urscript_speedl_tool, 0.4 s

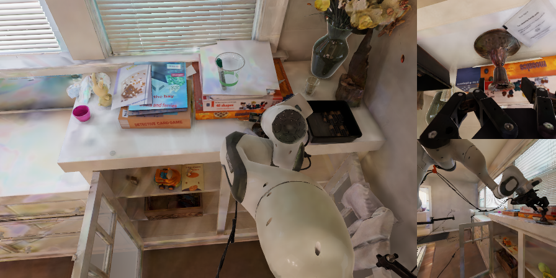R 205 658 580, 12 71 69, -99 0 17, 60. Camera 1135, 1 80 60, 100 -1 0

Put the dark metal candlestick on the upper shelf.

speedl(in_tool([0.001, -0.002, 0.000, 0.00, 0.00, 0.00]), a=5)
rq_move(80)
